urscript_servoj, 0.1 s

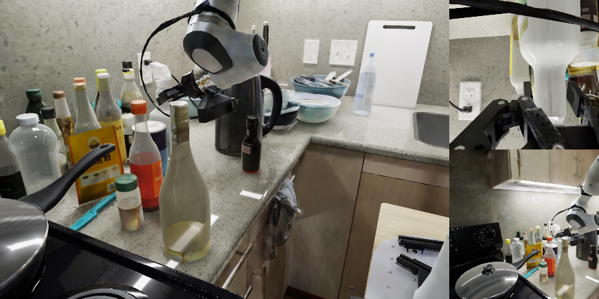R joints 12 29 -33 -109 145 157 -135, 718 -245 178, 87 -15 -46, 17 99 -1, 43. Camera 159 469 422, 43 -81 -41, -88 -47 0
servoj([0.2099, 0.5146, -0.5688, -1.8948, 2.5276, 2.7340, -2.3622])
rq_move(129)

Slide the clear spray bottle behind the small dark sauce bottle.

servoj([0.2039, 0.4910, -0.5637, -1.8853, 2.4775, 2.7517, -2.3133])
rq_move(245)
